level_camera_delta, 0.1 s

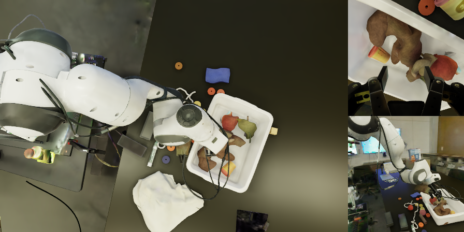R 158 991 51, 35 92 -16, -1 18 98, 62. Camera 1139, 0 99 16, 100 0 0

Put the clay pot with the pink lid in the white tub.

R417518563512554491499
